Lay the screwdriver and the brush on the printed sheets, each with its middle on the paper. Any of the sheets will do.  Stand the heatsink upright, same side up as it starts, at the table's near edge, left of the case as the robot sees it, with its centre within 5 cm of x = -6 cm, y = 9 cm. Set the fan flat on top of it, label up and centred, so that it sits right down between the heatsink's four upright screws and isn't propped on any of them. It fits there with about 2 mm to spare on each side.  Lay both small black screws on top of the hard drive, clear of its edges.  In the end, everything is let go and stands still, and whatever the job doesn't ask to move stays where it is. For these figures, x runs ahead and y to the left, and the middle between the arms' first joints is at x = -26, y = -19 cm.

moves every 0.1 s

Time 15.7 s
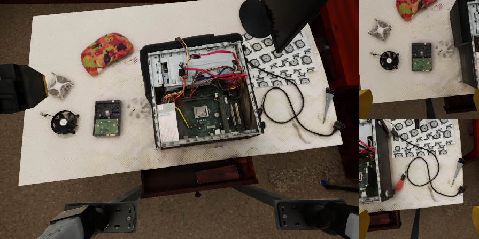C576 R605570284497587548600501505093 L429571282498589545600501503093

R507513503500502500460
R514526505499504500460
R520535507500505500462
R515518507503503499481
R515514510506502498491
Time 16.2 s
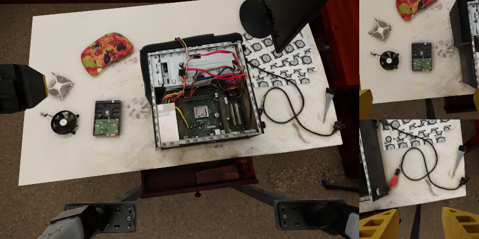C576 R610583285499591542600502498036 L429571282498589545600501503093

R516515511507502498500
R520526510505504499500
R514516509505502499500
R514515512506501498500
R516518513506502498500
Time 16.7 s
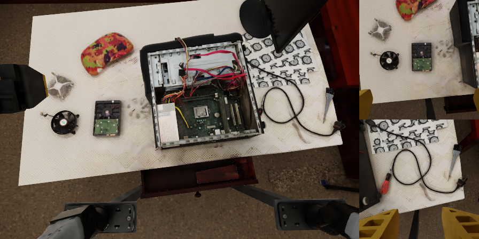C576 R617594287502591542600502492036 L429571282498589545600501503093

R520529512504503499500
R515519511504502499500
R516520514504502499500
R517524515504502499500
R521534514502503500500
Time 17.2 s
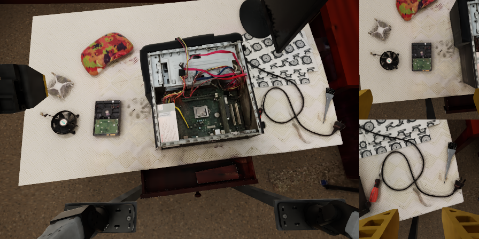C576 R623605289505590542599501486036 L429571282498589545600501503093

R516525511
R516523513503502499500
R517524514504502499500
R521533514503503499500
R517525511502502499500
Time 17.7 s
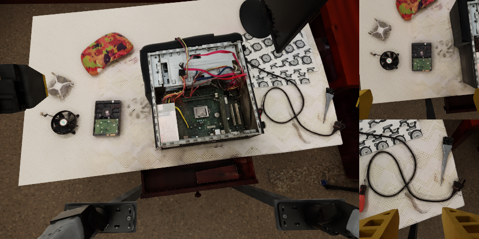C576 R629619291507591540598502480036 L429571282498589545600501503093

R517524513503502499500
R519525514503503498500
R523534513502504499500
R517526509501503499500
R519525510502504499500
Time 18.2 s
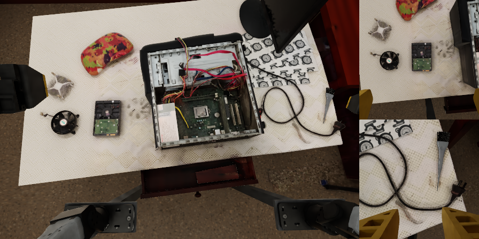C576 R635631294508592539597502476036 L429571282498589545600501503093

R521525513503504498500
R524535512501505499500
R518528508501504499500
R518526509501505499500
R520527511502505498500
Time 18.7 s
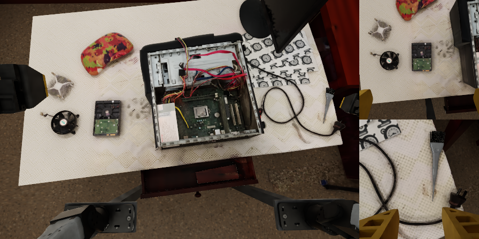C576 R641642297509592539596502472036 L429571282498589545600501503093

R524535512501507498500
R520526508501506498500
R519523511502505498500
R518521514503504498500
R518525514502504498500
